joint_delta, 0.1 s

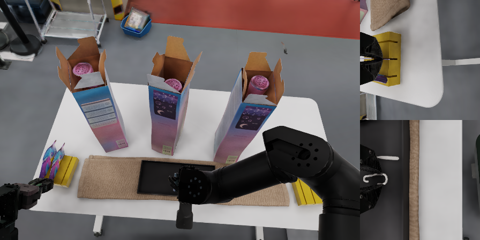R joints 79 -164 -39 -110 18 21 44, 417 -63 28, 31 -2 -95, 6 100 0, 20. L joints -82 91 -117 -111 -93 -16 -14, 407 421 54, 57 -9 -82, 16 99 0, 1. Camera 156 2 937, 50 -5 -86, -1 -100 5

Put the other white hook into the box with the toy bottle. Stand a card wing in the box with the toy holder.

R501499499497499501501490 L500500500500500500500499
